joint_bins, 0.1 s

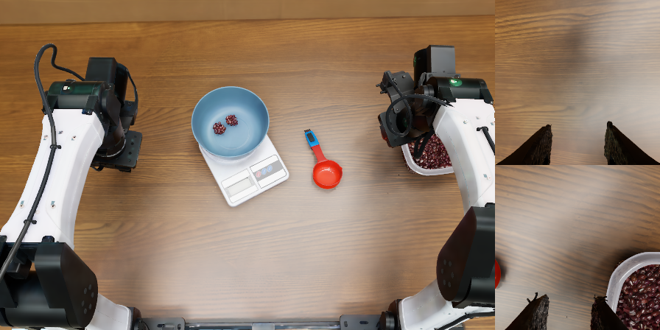R joints -4 102 81 -57 -4 -21, 382 -270 135, 23 4 -97, 30 -95 3, 24. L joints -2 98 85 -76 -12 5, 316 276 169, 2 21 -98, -12 -97 -21, 33. Camera 40 11 904, 34 1 -94, -1 -100 -2

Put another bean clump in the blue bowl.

121 129 129 127 128 123 60 128 128 128 128 128 128 91
